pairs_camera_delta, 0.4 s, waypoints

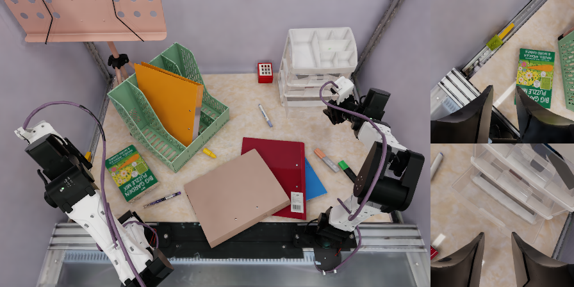R 417 -133 964, -37 -50 78, 81 -59 1, 39. L -397 59 734, -54 -21 81, 72 -62 32, 30. Camera 937, -4 -50 -87

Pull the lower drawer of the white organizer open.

R: position x=-18 y=-12 z=+37 rotation rx=-14.7 ry=-5.2 rz=-21.7 grip=-2 | L: position x=+0 y=+0 z=+0 rotation rx=+0.0 ry=+0.1 rz=+0.0 grip=-1
